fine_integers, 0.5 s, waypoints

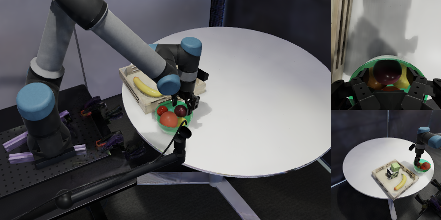R 512 -60 82, -13 -3 -99, 32 -95 -1, 67. Camera -17 -952 1096, 32 63 -70, 89 -46 -1
51197,-6010,8200,30860,5106,-2069,6696

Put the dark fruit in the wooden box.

50899,-5925,7299,30859,5106,-2067,2703
